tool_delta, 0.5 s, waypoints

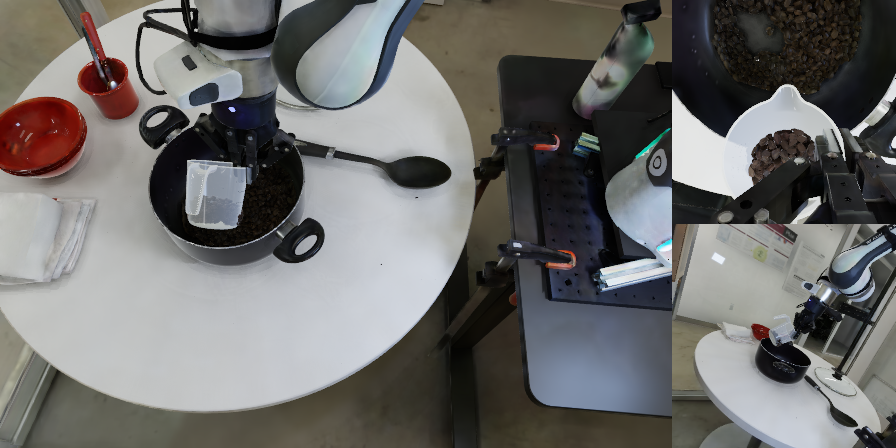R -121 578 369, -12 98 -16, 97 9 -21, 7. Camera 775, 0 89 45, 100 0 0

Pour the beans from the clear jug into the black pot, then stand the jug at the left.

R496500499498501500493
